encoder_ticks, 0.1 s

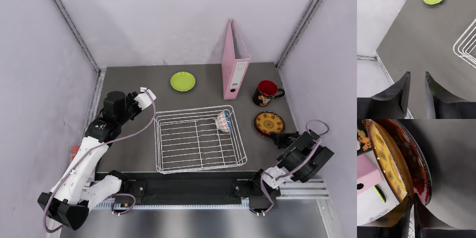R joints -51 86 24 8 -36 50, 259 -437 37, 74 0 -67, -67 -2 -74, 6. L joints -22 55 59 -30 1 40, 302 214 284, 82 -33 -46, -56 -61 -56, 24. Camera -154 16 964, 48 3 -88, 0 -100 -3
1468,3024,2326,2134,1640,2621,6,1801,2679,2716,1702,2055,2503,24

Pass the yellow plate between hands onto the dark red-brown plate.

1480,3022,2345,2088,1666,2622,22,1801,2679,2716,1702,2054,2503,23
